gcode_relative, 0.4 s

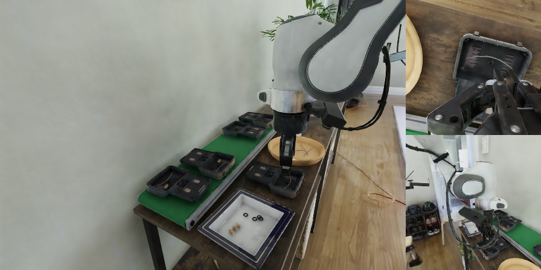R 499 -37 57, -1 -2 -100, -22 98 -1, 11. Camera 380 463 390, 55 -73 -42, -82 -57 -7

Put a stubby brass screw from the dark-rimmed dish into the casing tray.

G91 G1 X0.0 Y0.9 Z-29.3 A0.0 B0.0 C0.0 S0.5
